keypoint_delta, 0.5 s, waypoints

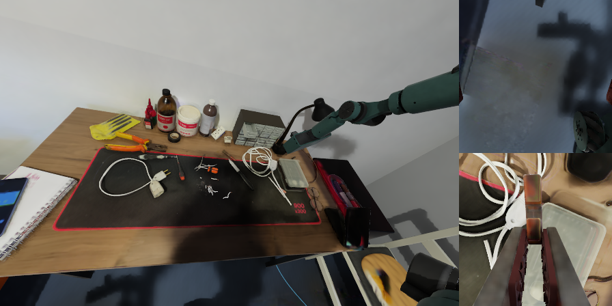R 384 405 452, 5 95 32, 88 -19 43, 7. L -397 887 -161, -11 96 27, 92 0 40, 86. Base. Head -28 52. Camera 558, 20 72 67, 96 -27 0

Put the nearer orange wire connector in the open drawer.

R356459548483472556474483537 L500500500500500499500500499 B500500501 E500500
